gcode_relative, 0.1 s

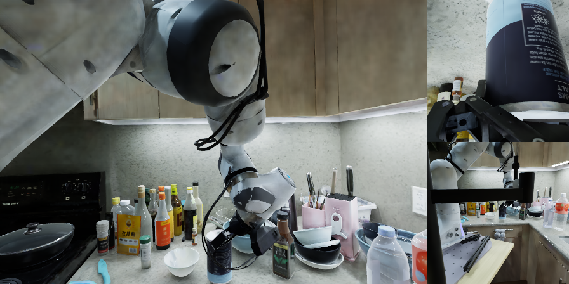R 648 -49 127, 19 65 -73, -96 28 0, 85. Camera -2 -307 477, 92 39 0, 39 -92 -2

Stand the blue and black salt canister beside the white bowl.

G91 G1 X0.3 Y0.1 Z-3.0 A0.0 B0.0 C0.0 S43.8
